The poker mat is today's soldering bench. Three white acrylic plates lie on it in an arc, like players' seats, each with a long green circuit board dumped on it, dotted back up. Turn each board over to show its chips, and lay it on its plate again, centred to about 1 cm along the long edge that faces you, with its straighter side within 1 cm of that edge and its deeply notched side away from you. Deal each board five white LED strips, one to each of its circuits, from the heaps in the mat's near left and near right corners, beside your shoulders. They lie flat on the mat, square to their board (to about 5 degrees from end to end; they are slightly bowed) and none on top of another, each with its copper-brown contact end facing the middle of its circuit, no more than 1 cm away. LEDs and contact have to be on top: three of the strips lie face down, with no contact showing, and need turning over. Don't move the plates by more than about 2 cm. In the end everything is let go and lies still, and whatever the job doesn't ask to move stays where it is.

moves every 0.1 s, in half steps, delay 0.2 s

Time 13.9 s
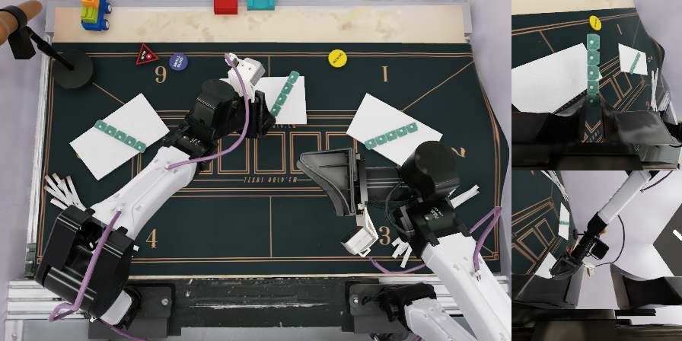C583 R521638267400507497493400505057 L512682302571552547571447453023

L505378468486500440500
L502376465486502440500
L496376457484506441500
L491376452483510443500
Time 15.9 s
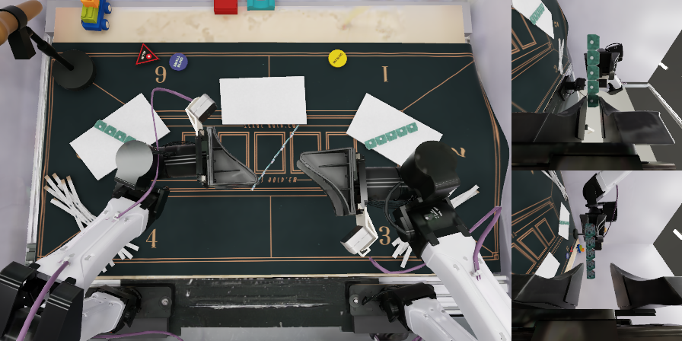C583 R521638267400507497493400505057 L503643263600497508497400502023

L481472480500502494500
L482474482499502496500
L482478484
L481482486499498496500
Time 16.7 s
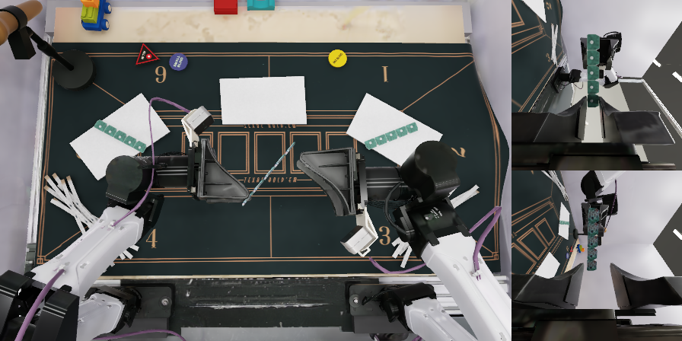C583 R521638267400507497493400505057 L500642256600495502495400508023

L491482502505494497500
L491484504505494497500
L493486502504496499500
L495490503
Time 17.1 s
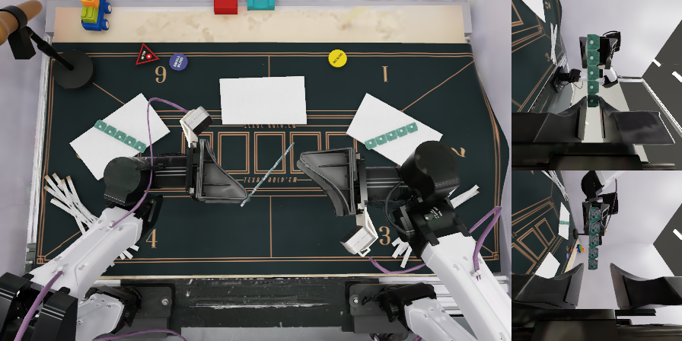C583 R521638267400507497493400505057 L500641256600495502494400508023

L499496502
L501502504
L500506506
L501504504
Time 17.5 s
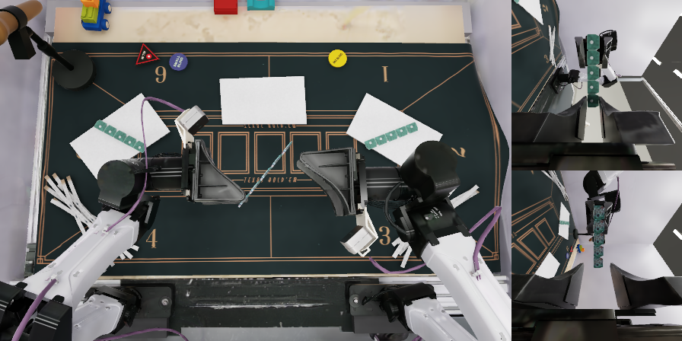C583 R521638267400507497493400505057 L499639256600494503494400505023

L501504504
L501502504
hold
hold
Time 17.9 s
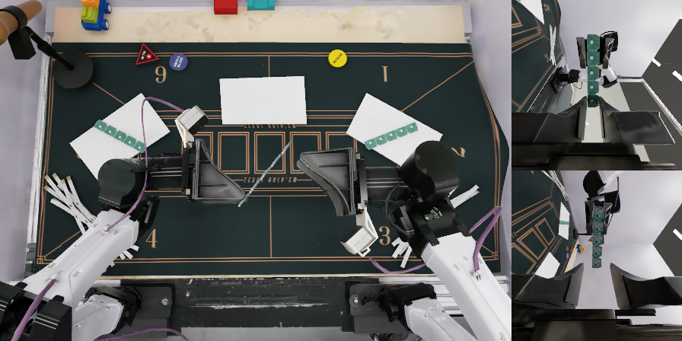C583 R521638267400507497493400505057 L499639256600494503494400507023

hold
hold
R494498505
R487496509500504500500
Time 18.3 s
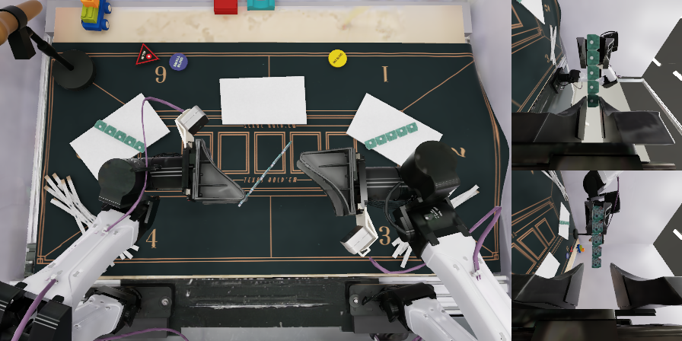C583 R521638267400507497493400506057 L499639256600494503494400506023

R472494511
R462492508
R458490502
R464490502
R470488504
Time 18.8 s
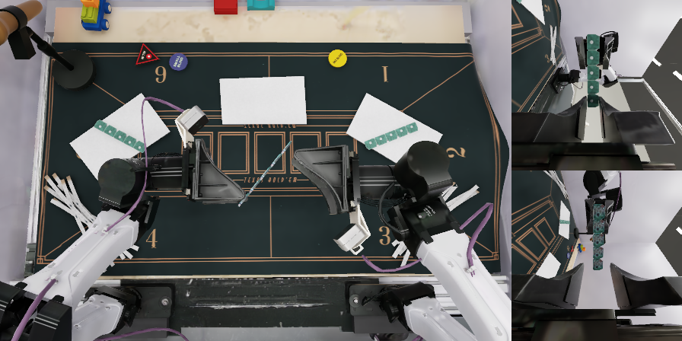C583 R518640269400508499492401507057 L499639256600494503494400506023

R472486502504500501500
R475486501
R477486501
R478486498504496501500
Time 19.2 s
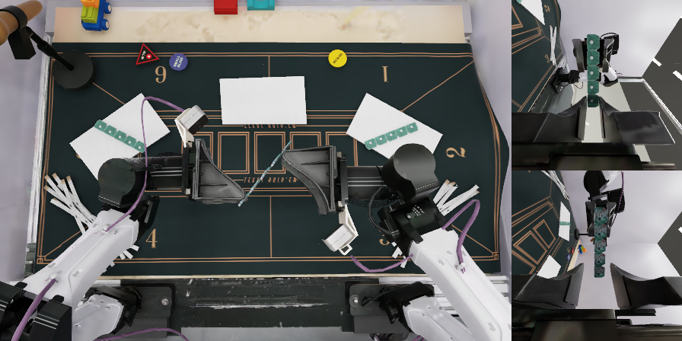C583 R514640269400508499492401508057 L499639256600494503494400506023

R477488493504494501500
R483486493504496501500
R487488494
R491488495
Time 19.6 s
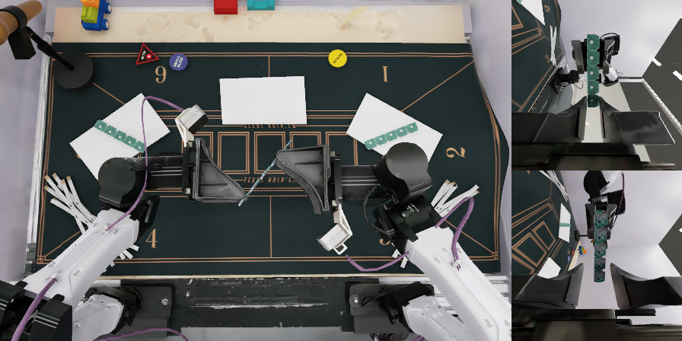C583 R512641268400509498491401508057 L499639256600494503494400506023

R493488496
R493488496
R493488496
R493488496503498503494
R496488499503498503494
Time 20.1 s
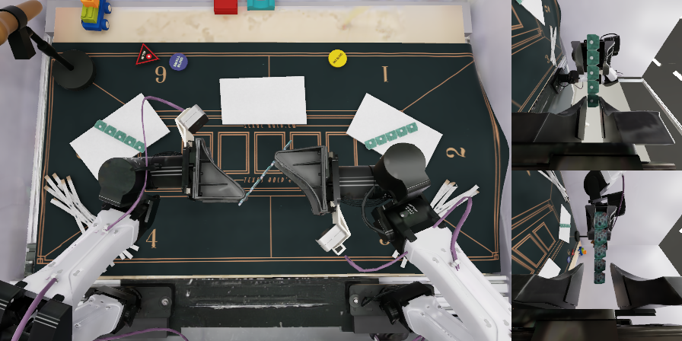C583 R511641268400509497491401508057 L499639256600494503494400506023

R498490499504498501488
R499492502502500501488
R500496500502500501488
R501502498500500500488
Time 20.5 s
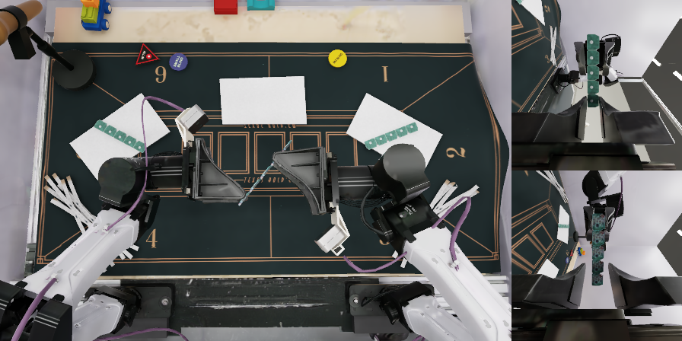C583 R510639268400508497492401507046 L499639256600494503494400506023

R501504498500500500488
R501504498500500500488
R501504498500500500488
R501504498500500500488
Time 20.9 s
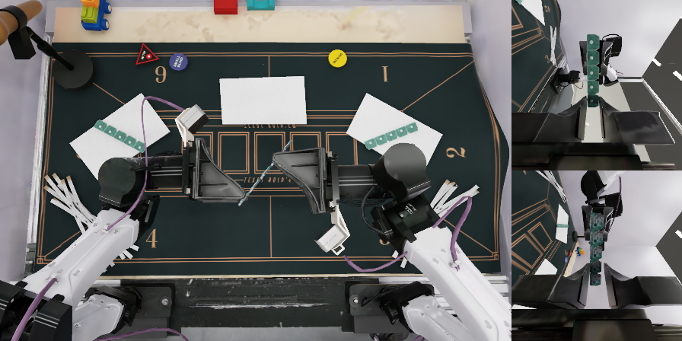C583 R510639268400508497492401506029 L499639257600494503494400506023

R501504498498500499488
R501504498498500499494
R501504498498500499494
R501504498498500499494
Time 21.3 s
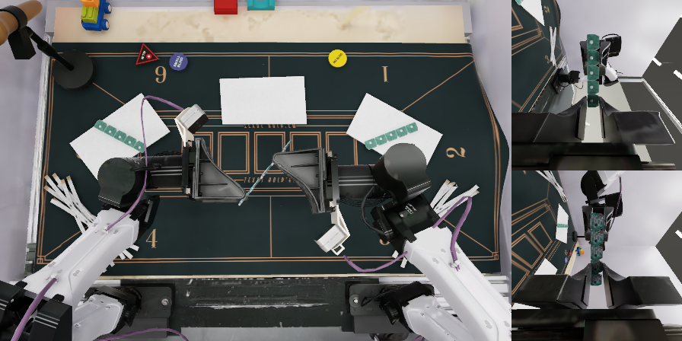C583 R510638268400508497492400506023 L499639257600494503494400505023

R501504498500500500504
R501504498
R501504498
R501504498
R501504498
R501504498
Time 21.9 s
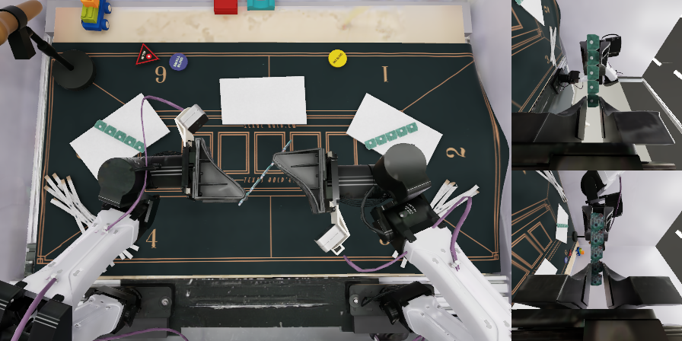C583 R510638268400507497492400506023 L499639257600494503494400505023

R501504498
R501504498
R501504498
hold
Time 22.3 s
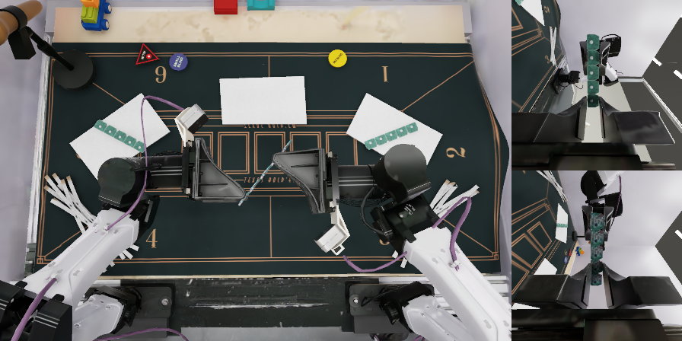C583 R510639268400507497493400506023 L499639257600494503494400505023

R501504498
hold
L501502498498500499520
L501502498498500499520
L501502498498500499516
R500496500
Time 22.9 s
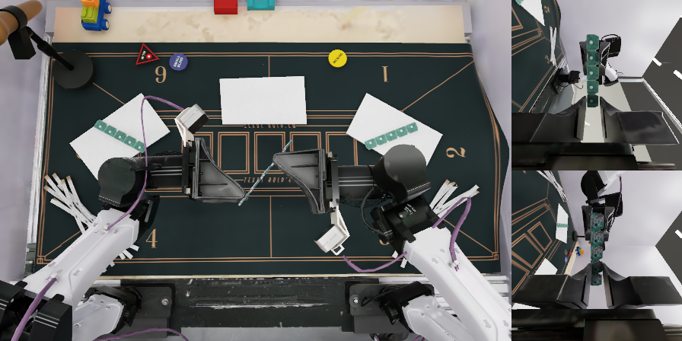C583 R510639268400507497492400506023 L499639257600494503494400506034

R500494500
R499492502
R500492500
R499492502 L492500493502502499500
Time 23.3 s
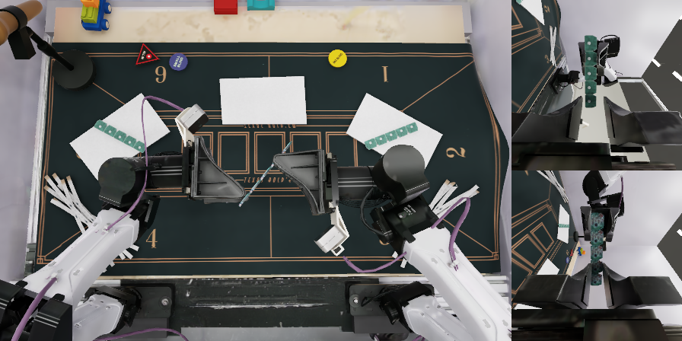C583 R511640268400508497492401507023 L499639257600494504494400507042

R499492502 L484500489502504499500
R499492502 L466502488
R499492502 L451504488
R499502512492504498500 L446506505498498501500
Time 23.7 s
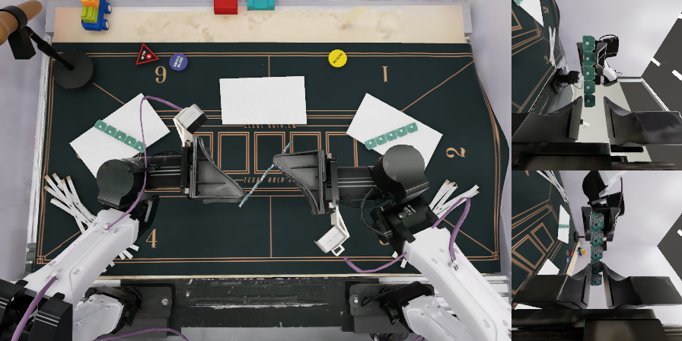C583 R511640268400508497492401507023 L499639257600493504493400506042

R498512522483506493500 L449508518493492502500
R494524542470512489500 L466512544487480502500
R490536562458518486500 L481520563480472503500
R493542554460516486500 L494520555480476503500
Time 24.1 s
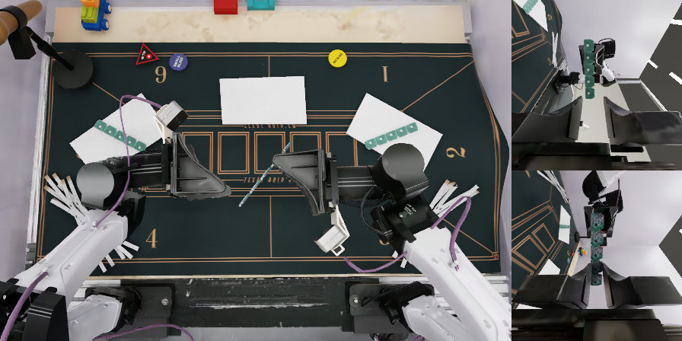C583 R510640268400509497491401509023 L490639260599493509492400506042

R493552558455520483500 L498524570480468505500
R495552561453520482500 L498522585481462507500
R494542555461518484500 L497516574488468507500
R494550557457520483500 L494518584487464509500
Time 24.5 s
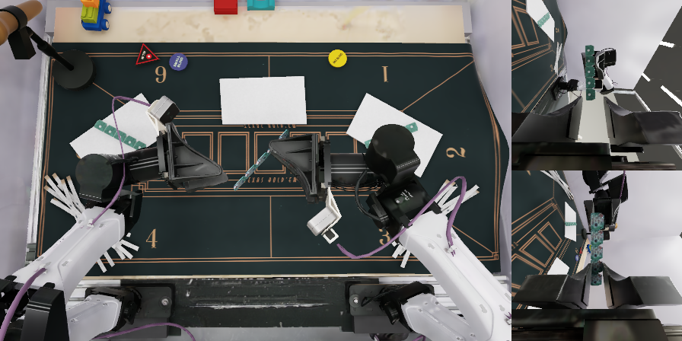C583 R509643275401514501486404525023 L489642267597495522492402515042

R496560557453522482500 L493524588488462511500
R495566565448524479500 L488532597485456516500
R497572568444526477500 L486538598484454520500
R499578560443526475500 L481544592483456524500
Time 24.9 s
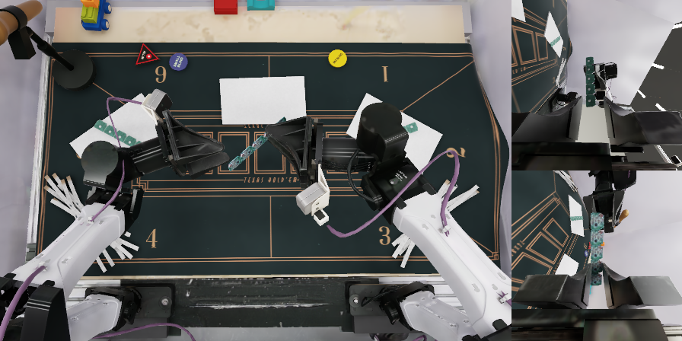C583 R507648283403522505482411541023 L489646278592502539492403523042

R503580555443526475500 L479550587482456526500
R504582549443526475500 L476558581481460528500
R507584546445528474500 L472560573482460532500
R509586540443528473500 L471562564482464534500
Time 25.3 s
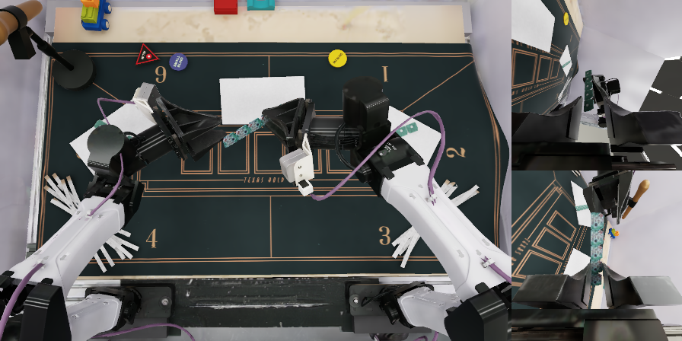C583 R506656293406533509479424562023 L486652290580515558495405532042

R512586537445528474500 L467560557483466537500
R514586531446528472500 L463560549482468539500
R516588523446528472500 L460562543482470541500
R520588518446528470500 L458562536482472541500
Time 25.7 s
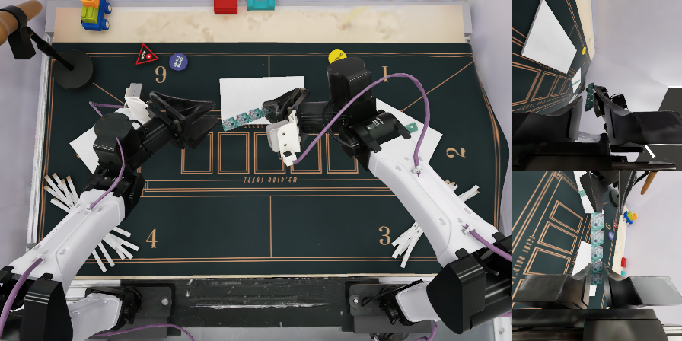C583 R507666300411545510480443580023 L480662300564533570501409542042

R521588514446528470500 L456560529481474542500
R522588509446528470500 L454558522481476544500
R524588505449528468500 L452554515480478546500
R528588498449528468500 L452552509480482546500
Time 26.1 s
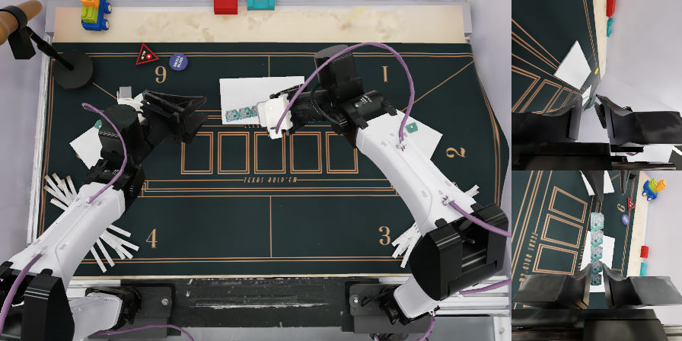C583 R509676305419558508484464592023 L473673305545551574509415553042

R528584496451526467500 L449550502478484548500
R526580497457524471500 L447548495478486548500
R521578498460522472500 L445546490477486550500
R515576500471516479500 L444540484477488550500
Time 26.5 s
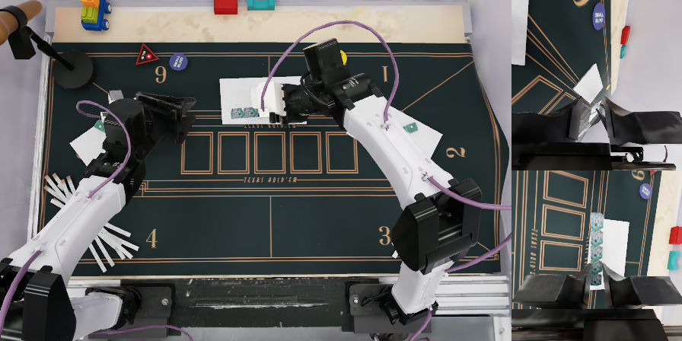C583 R511685307427568504490483598023 L465680306527564572517423562042

R508574502481512486500 L443536481475490551500
R506564495486508492500 L440530476475492551500
R502552492491506495500 L438526471472492552500
R500538494493504496500 L437522465472494552500
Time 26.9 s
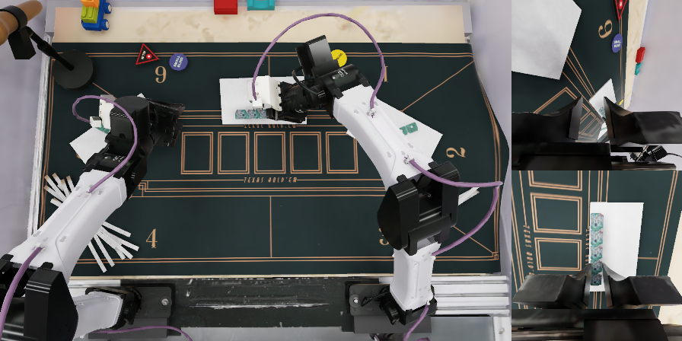C583 R513696308435576500496497600023 L456688304503576564527437573042

R500534494495504496500 L436518462472496552500
R502532494493502496500 L435512460470496552500
R502532492493502496500 L433506458470498554500
R502532492493502496500 L433498458470500554500
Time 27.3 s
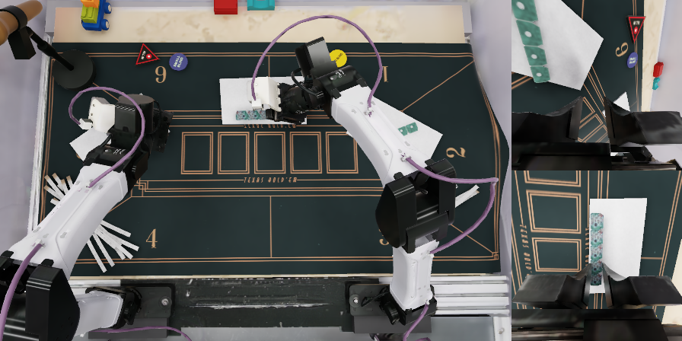C583 R513697308435576500497498600023 L446692300483582554535453581042

R502530492495502496500 L436492454470500554500
R502526494494502498500 L452490463475502543500
R502518494 L458486467476502539500
R501512496 L461484470477504535500
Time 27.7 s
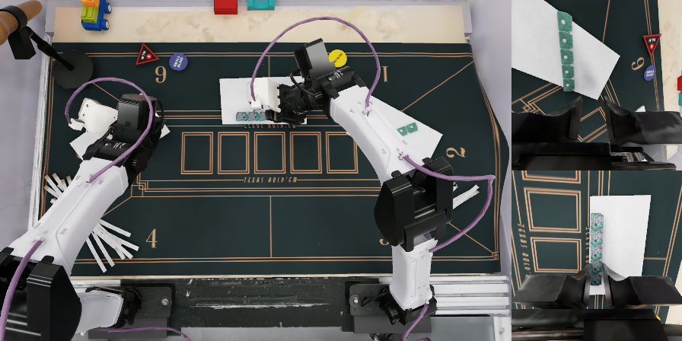C583 R514699308436577499497499600023 L437693295464582544541472587042

R501504498 L463482470480504534500
L470482475481504528500
L475482478484504527500
L478480483485504523500
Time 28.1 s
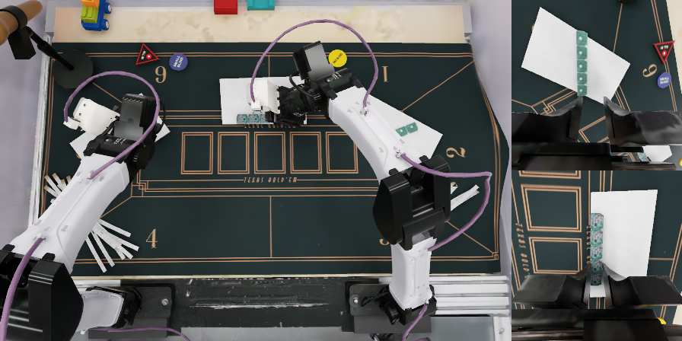C583 R514701307436577498498501600023 L432692292453580537543484589042

L480480484485506523500
L480480484486506521500
L482480484487504521500
L486480490491504518500
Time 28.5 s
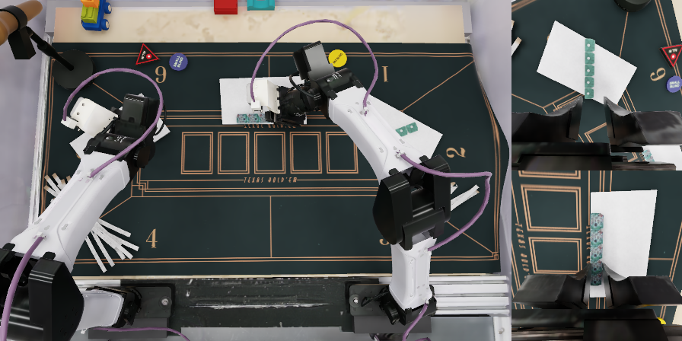C583 R514701307436577498498501600023 L429692290447578533544491590042

L493482496492504514500
L496482499493504510500
L498484499493504508500
L499484498495504509500
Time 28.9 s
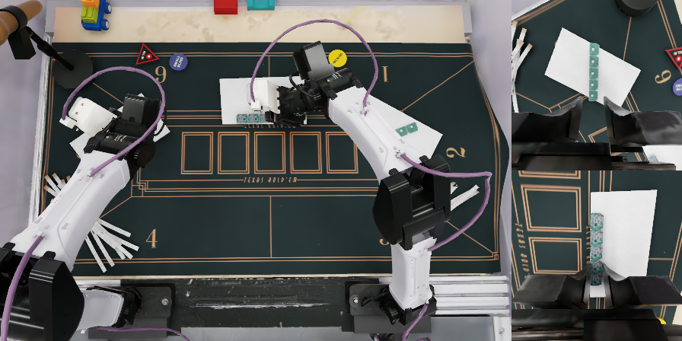C583 R514701307436577498498501600023 L427691289443576531544496590042

L499486496495504509500
L499486496495504509500
L499488498496504507500
L499492498496504505500
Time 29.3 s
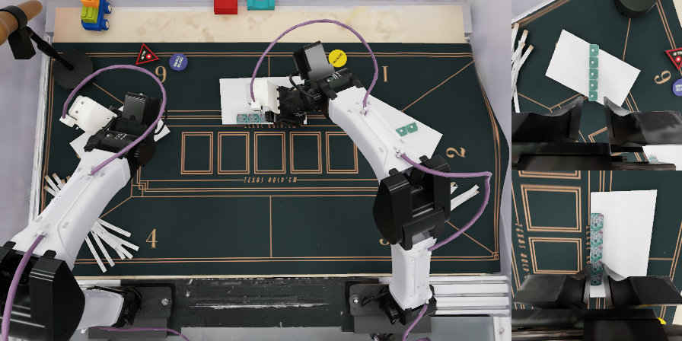C583 R514701307436577498498501600023 L427690289443576531544497590042

L497496497
hold
hold
hold
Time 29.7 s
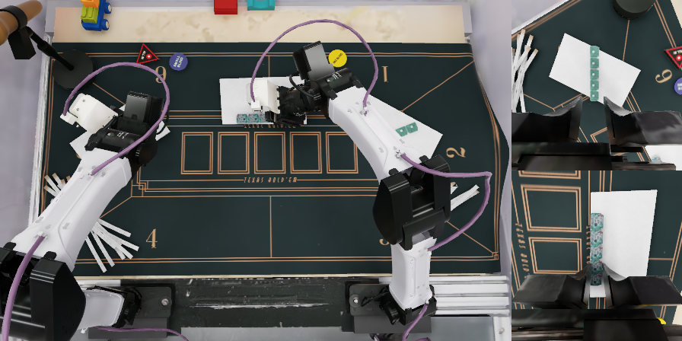C583 R514701307436577498498501600023 L427689288441575530546500589042

hold
R498500499500500500520 L502502507505500497500
R498500499500500500520 L505506512507498498500
R498500499500500500516 L506518514509498496500
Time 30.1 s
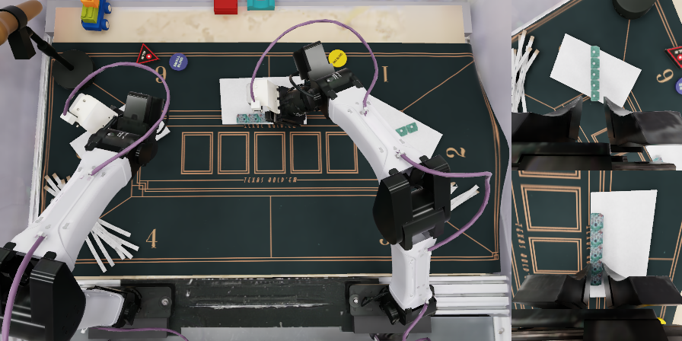C583 R514701307436577498498501600025 L427689288441575530546501589042

L507530512509498496500
R498496501 L504544507509498496500
R497490503502500501500 L503556497
R496478507506500502500 L501560488500498500500
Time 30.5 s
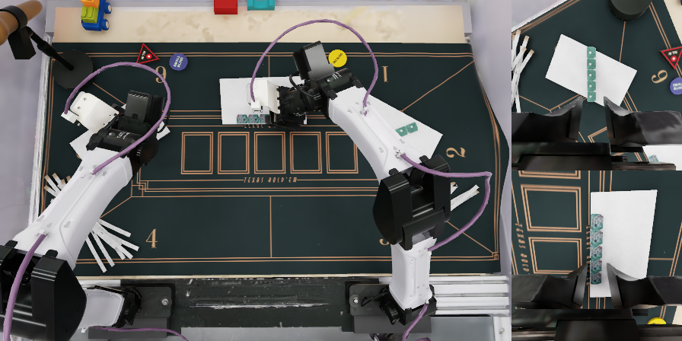C583 R514701307436577498498501600042 L428689290441574533546498589042

R494466513509500505500 L501556490
R487450523517498507500 L501546490498498499500
R480432532524496511500 L497542489496498499500
R466420538536490519500 L498534487
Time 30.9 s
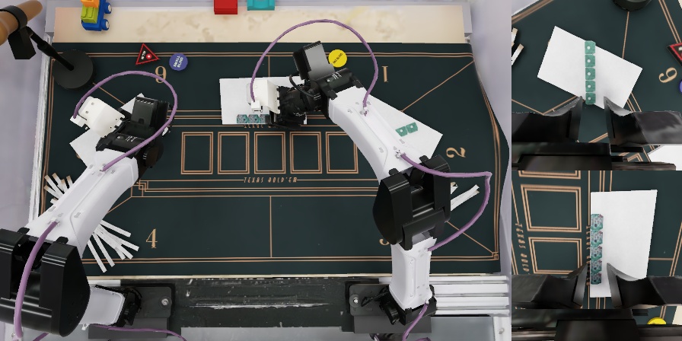C583 R514701307436577498498501600042 L428696290441574533547498588042

R455410541547484524500 L496532486496498501500
R444410534556476529508 L496526484
R437416521560470530508 L496524484
R436424511560466530506 L496520486
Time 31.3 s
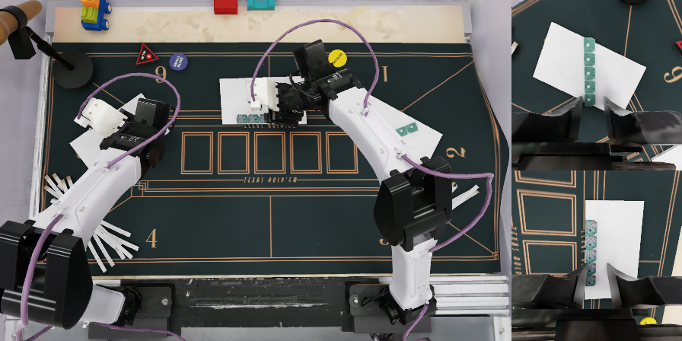C583 R511699310432573503496492600043 L428699290441574532547499588042

R438430507562466531500 L496520486
R442430500562466531500 L496520486498498499494
R445424496564468531500 L496520486498498499494
R447414495566468532500 L498516487498498499488
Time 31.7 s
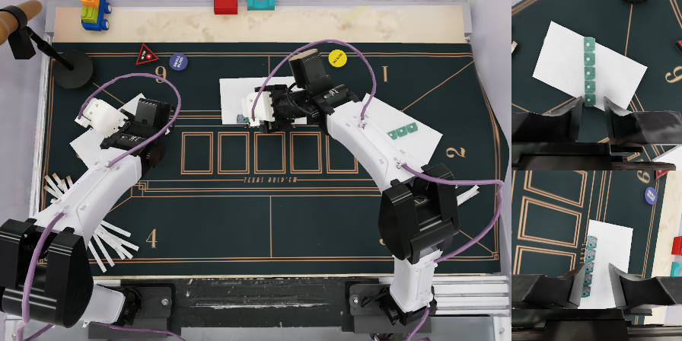C583 R504696309424565506484473595050 L428699290441574532547499588042

R448408493566468532500 L498510493498498499488
R450406487566468532500 L499504498500498500488
R454408480566468530500 L497504495498498499488
R458410471566470530500 L498504493498498499488
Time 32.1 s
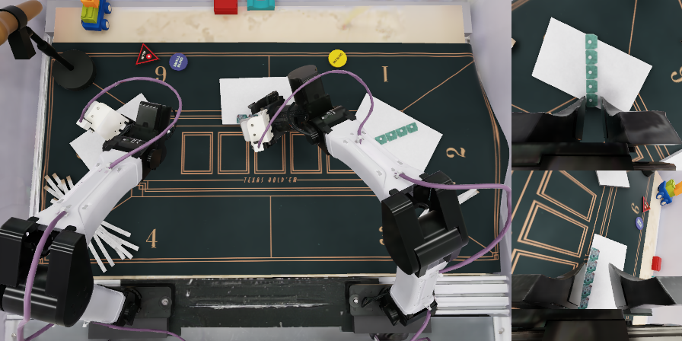C583 R499694304416554507476453585050 L428701289441574532547499588027

R462408466566470530500 L500504494498498499488
R465406463566472532500 L501500496498500499494
R468402459568472532500 L501496498501500498494
R474402453568472532500 L500484500501500498494
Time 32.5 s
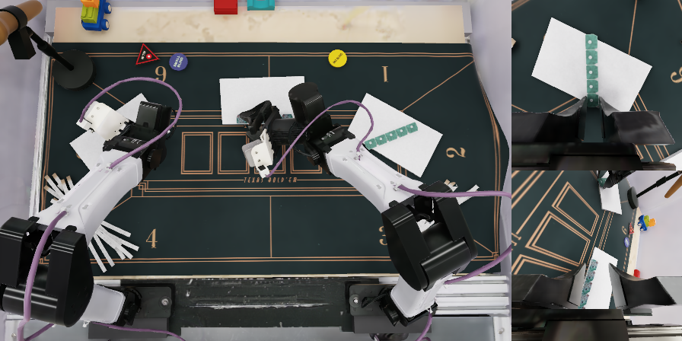C583 R495691298410544505471434569050 L428701289441574532547499589023

R477402450568472532500 L501472502502500499504
R481402444568474532500 L502454499501500498500
R484402439566474532500 L501436496
R491402433566474532500 L503428503
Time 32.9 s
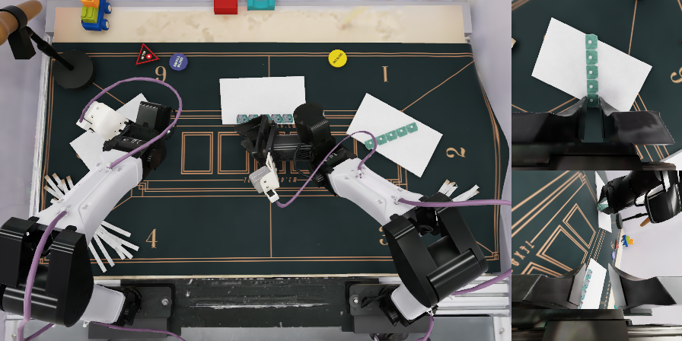C583 R492686289406533501472417549050 L428701289441574532546499589023

R494402429566476532500 L505420518509500496500
R500406427566478532500 L508428529514500496500
R501412432561480528500 L509440528514500496500
R502420444553484526500 L508450523514502496500
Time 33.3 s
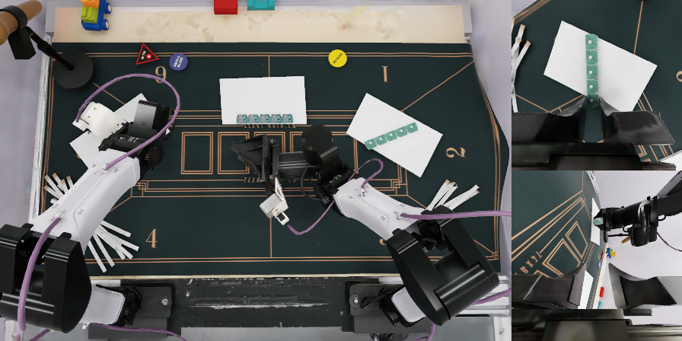C583 R492679277403522495477406526050 L427697286440575528546504589023

R502428457546488522500 L508452523514502496500
R504438464538492519500 L507452527514500496500
R506448466533494516500 L507452525514500496500
R505454470529496515500 L507456525514500496500
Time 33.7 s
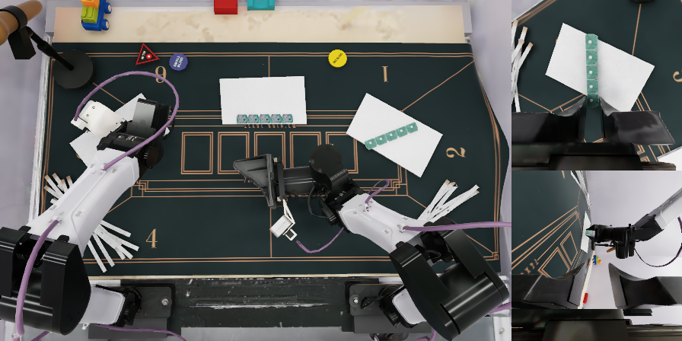C583 R493674268402515490484401507050 L427696286440575528546504589023

R505456476526496512500 L506470516509502496500
R503458482522498511500 L503490505
R504464485518500509500
R505470483515500506500 L502508501
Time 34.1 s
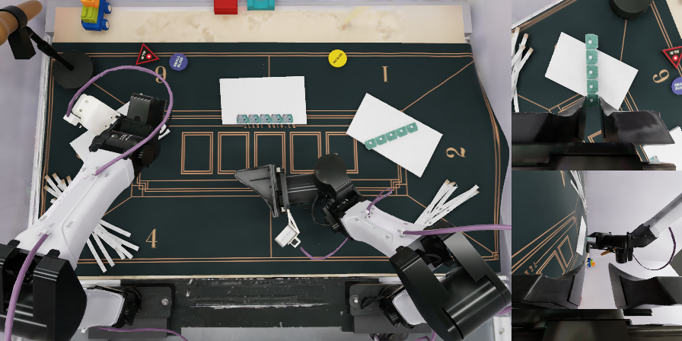C583 R494672264402512487488401500050 L428690290441574533546497589023

R505478483511500505500 L502508501
R504476487511502505500 L502506501
R502474492511502505500 L502506501
R501474496511502505500 L502506501
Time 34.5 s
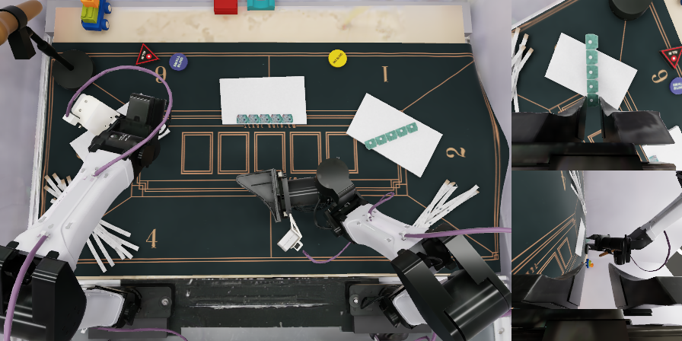C583 R494672262402511486489401498050 L428690290441574533546497589023

R500470500511504505500 L502506501
R500470500511504505500 L500506500
R500472500511504505500 L500506500
R499476502511504505500 L500506500
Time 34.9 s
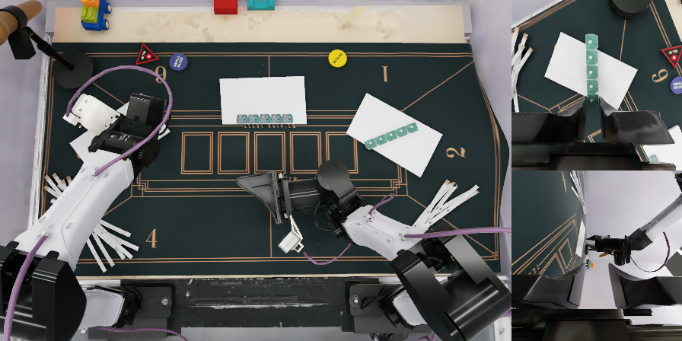C583 R494672261402511485489401498050 L428690290441574533546497589023

R501488504508504502500 L500504500
R501498504 L500504500
R501502502
hold
